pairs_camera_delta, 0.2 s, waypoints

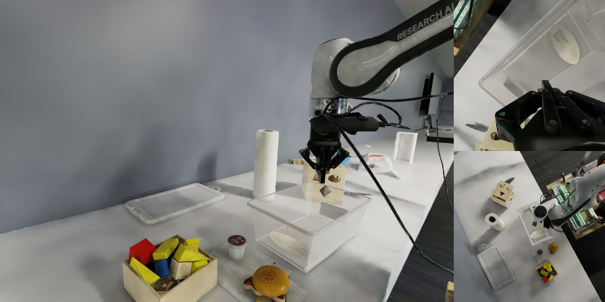R 262 76 610, 3 97 26, -100 2 5, 0. Camera 359, 3 -98 -19

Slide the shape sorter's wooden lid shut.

position x=+50 y=-15 z=+38 rotation rx=-1.9 ry=+0.2 rz=-1.0 grip=+1
